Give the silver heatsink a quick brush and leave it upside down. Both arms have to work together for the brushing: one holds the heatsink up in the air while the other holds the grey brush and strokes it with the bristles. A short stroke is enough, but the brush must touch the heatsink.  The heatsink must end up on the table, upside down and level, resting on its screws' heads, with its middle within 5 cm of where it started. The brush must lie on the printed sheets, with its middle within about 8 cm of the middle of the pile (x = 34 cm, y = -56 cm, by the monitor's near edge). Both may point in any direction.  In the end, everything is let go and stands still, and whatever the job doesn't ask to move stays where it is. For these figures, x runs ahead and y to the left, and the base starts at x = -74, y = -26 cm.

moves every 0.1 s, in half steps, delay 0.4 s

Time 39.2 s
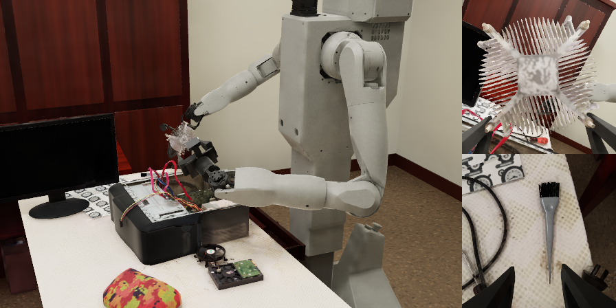C520 R430698785446582483483508598041e547615846 L463643658450476583582456537082e598669614 E500548

R490508505505500504500
R492506505
R494510504504502501500
R496512505506502502500
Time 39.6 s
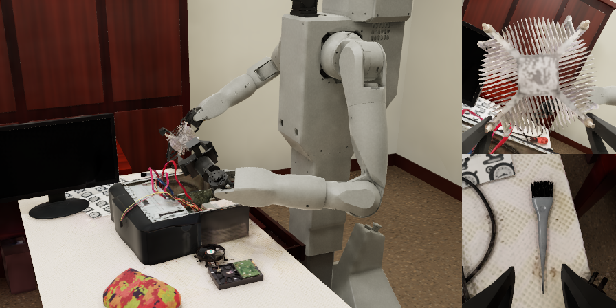C520 R429703786445582487483504598041e546618844 L463643658450476583582456537082e598669614 E500548

R495506502
R497500503
R496498505
R496498505
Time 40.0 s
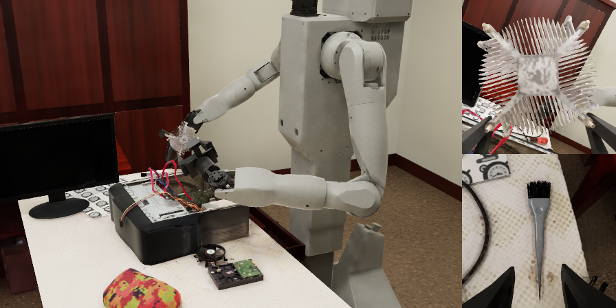C520 R428706786443582490483501599041e546620843 L463643658450476583582456537082e598669614 E500548

R496498505
R497496503
hold
hold
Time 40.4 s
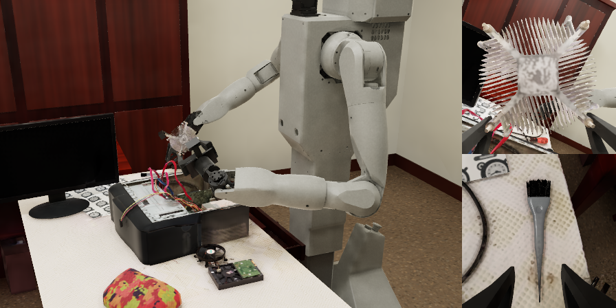C520 R428706787443582490484500599041e546621843 L463643658450476583582456537082e598669614 E500548

R496502501
R492506499
R491506497
R489504494
R489504496
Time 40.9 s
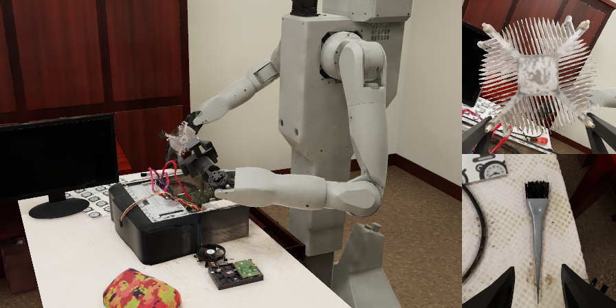C520 R427706787443582491484499599041e545621842 L463643658450476583582456537082e598669614 E500548

R491504497
R491504495
R489506494
R492506493
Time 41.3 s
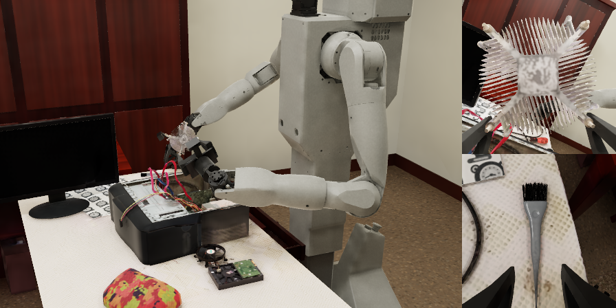C520 R425708787442581492484499599041e544623841 L463643658450476583582456537082e598669614 E500548

R491506495
R489506494
R491506495
R489504494
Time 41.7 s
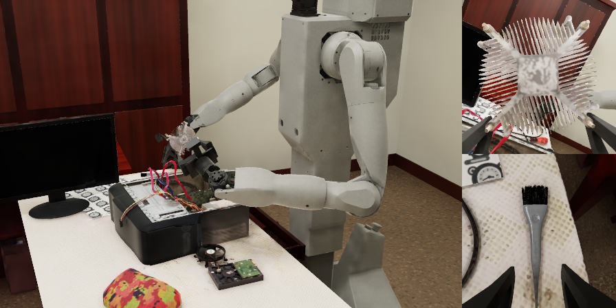C520 R424710786442581492484499599041e543625839 L463643658450476583582456537082e598669614 E500548

R491506495
R491506495
R493508495
R493508495
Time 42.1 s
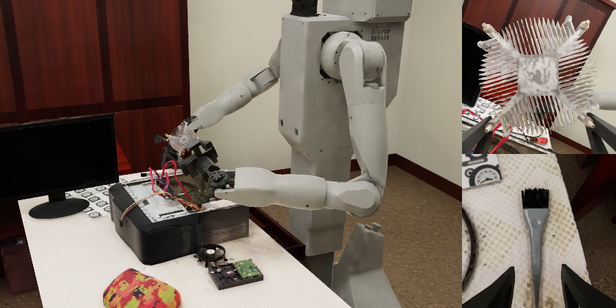C520 R422711786442581492484499599041e542627838 L463643658450476583582456537082e598669614 E500548

R493506495
R494508494
R494510494
R495508496
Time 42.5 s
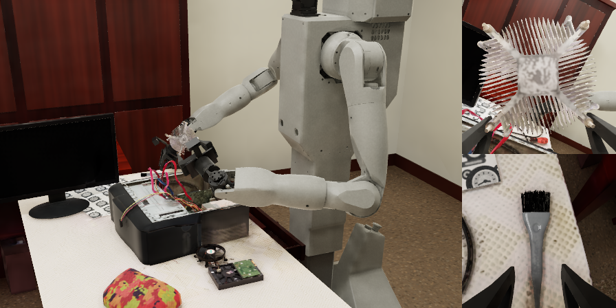C520 R420713786442581492484499599041e541629836 L463643658450476583582456537082e598669614 E500548

R497508497
R495508496
R497508497
R498508495
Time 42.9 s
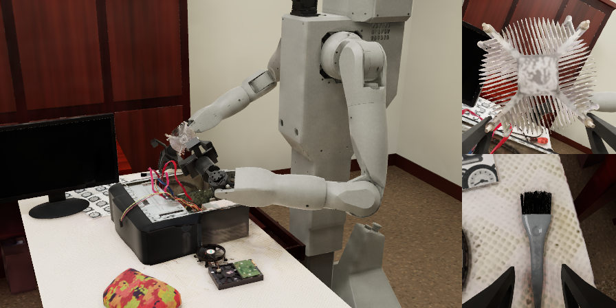C520 R419716785443581492484499599041e541631835 L463643658450476583582456537082e598669614 E500548

R497510497
R497508497
R499508496
R499510496
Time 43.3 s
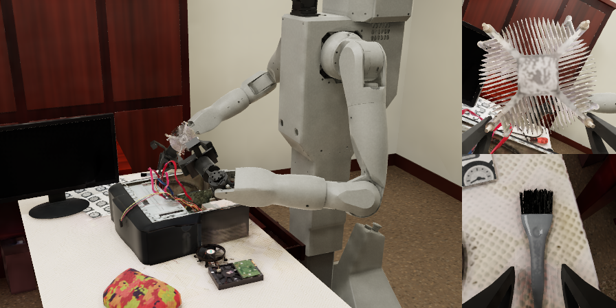C520 R419718785443582492484499599041e540632834 L463643658450476583582456537082e598669614 E500548

R500500500
R500500500
hold
hold
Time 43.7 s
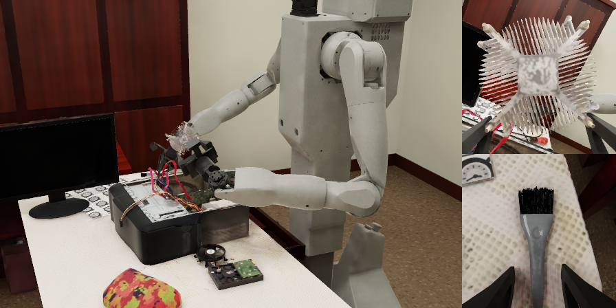C520 R418719785442581492484499599041e540633833 L463643658450476583582456537082e598669614 E500548

hold
R502498501
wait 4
R501498498500500500460
R501498498500500500460
R499498502502500501474
R499498502502500501488
R499498502502500501488
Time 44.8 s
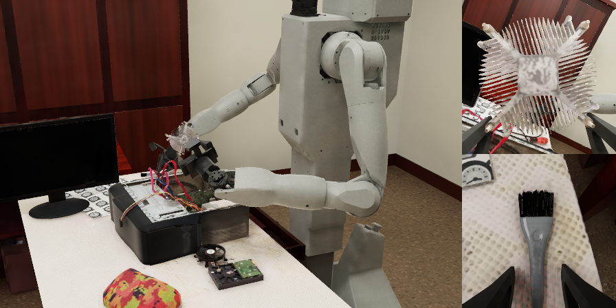C520 R418719784443581490483500599026e540633833 L463643658450476583582456537082e598669614 E500548

R501498503502500501488
R494480500
R486462497
R491420497
R494386498
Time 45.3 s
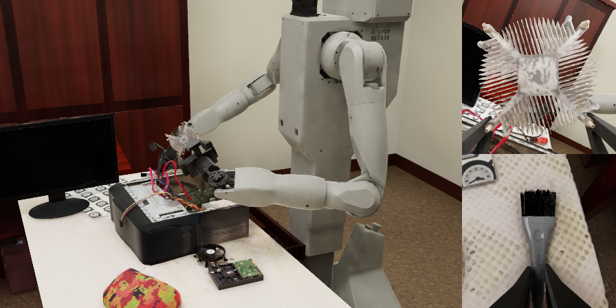C520 R417719785442581491484500599013e540633833 L463643658450476583582456537082e598669614 E500548

R498368495500492511490
R510382489502486511490
R521412476503476516490e517434540
R525434466503470520490e519444535
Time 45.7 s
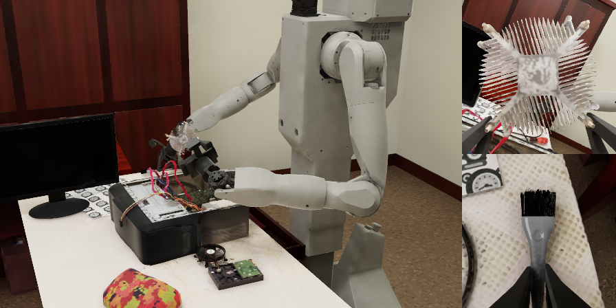C520 R417707784443582491484500599013e540628836 L463643658450476583582456537082e598669614 E500548

R526448463503470522490
R529454461503468520490
R523452466503470520490
R511462481501482515490
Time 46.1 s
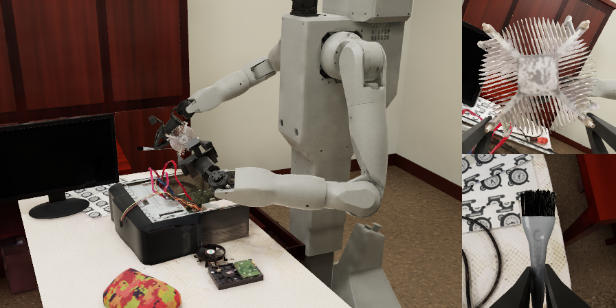C520 R416685781433573485472495596013e541615844 L463643658450476583582456537082e598669614 E500548

R515466476501480515490
R516452467501474520490
R524448462503470522490
R522446463503470522490e540514502
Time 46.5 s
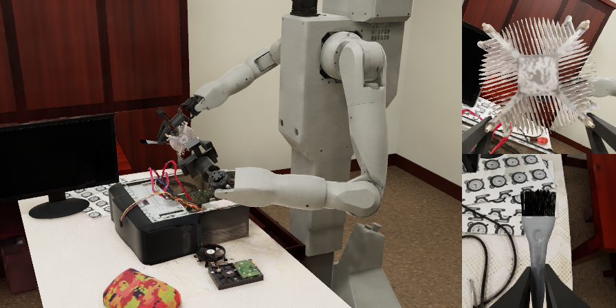C520 R420676775428564474456488589013e544607849 L463643658450476583582456537082e598669614 E500548

R524448464503468522490e546530495
R519444466498472523490
R517442464498472523490
R517444457502470524490e527526491
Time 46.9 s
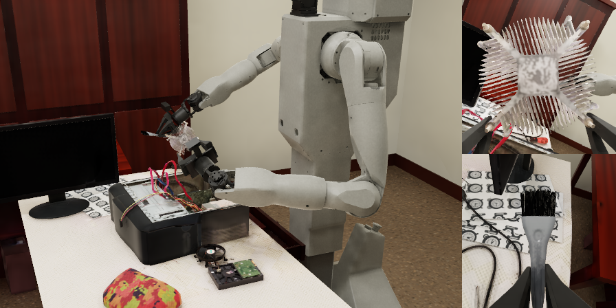C520 R422666768426553460441477577013e548604851 L463643658450476583582456537082e598669614 E500548

R519446454501470526490e528538487
R518446449497472526490
R520452444500472523490
R521456435502470524490e491516490
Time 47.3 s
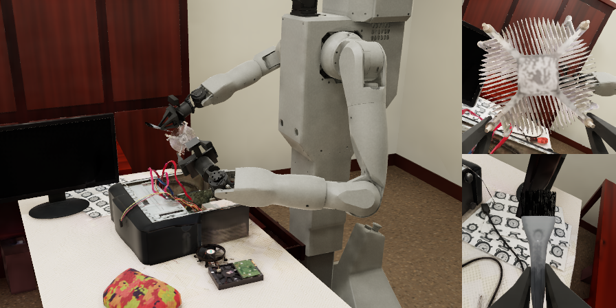C520 R426656761428543445431465563013e553608850 L463643658450476583582456537082e598669614 E500548

R523460430501468526490e488522487
R519462428499472525490
R517466428502472524490
R511470446502480518490
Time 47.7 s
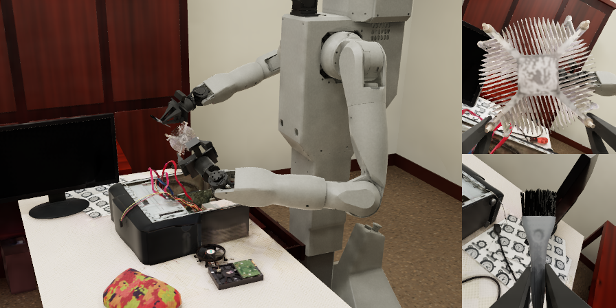C520 R430648751435531431427452548013e554611849 L463643658450476583582456537082e598669614 E500548

R507468450500482517490e470502494
R512474436501478520490e465508490
R513480441500480517490
R510474442500480519490
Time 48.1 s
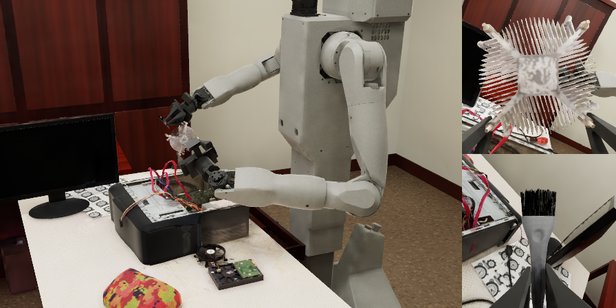C520 R435645738444523420426442535013e550613847 L463643658450476583582456537082e598669614 E500548

R508472441501480520490
R503474456501486515490
R502478465500488513490
R508482454499484515490
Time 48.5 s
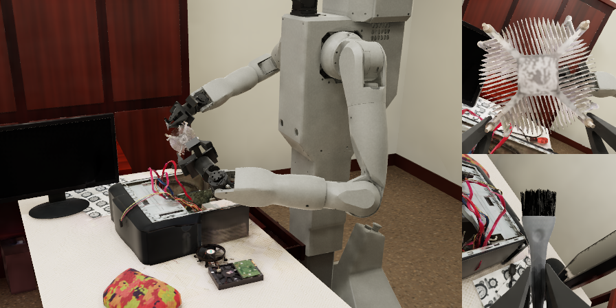C520 R438644727453518413429434524013e544615845 L463643658450476583582456537082e598669614 E500548

R507484462500488513490
R508478454499486515490
R511482453501484515490
R514478437500480519490
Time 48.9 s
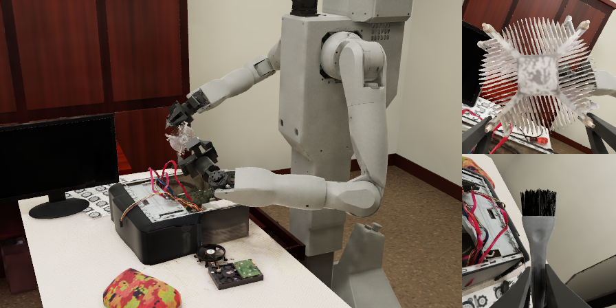C520 R440642718461515409434427516013e539618843 L463643658450476583582456537082e598669614 E500548

R514478431499478521490
R512478438498480516490
R509474439498482516490
R513478435500480519490
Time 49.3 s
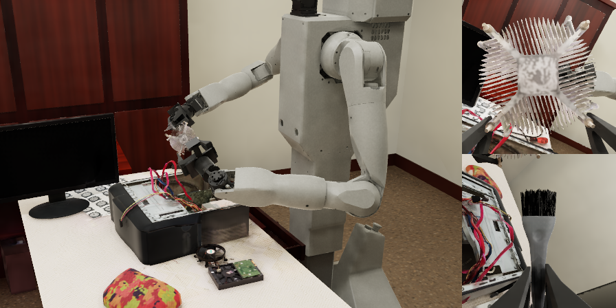C520 R443641708470513406440421509013e535624838 L463643658450476583582456537082e598669614 E500548

R511476440498482516490
R513480447499488510490
R509482458499494508490
R511486464500496506490
